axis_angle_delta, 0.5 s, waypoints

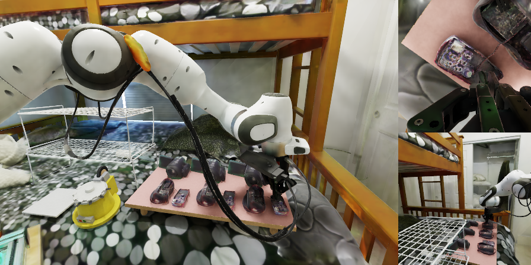R 767 -166 104, 15 -3 -99, 15 99 -1, 8. Camera 217 -471 509, 57 77 -30, 80 -60 -2

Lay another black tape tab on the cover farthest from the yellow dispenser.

position: -0.2 0.0 0.1; rotation: -0.17 0.99 -0.01 0.6; gripper: 2.2
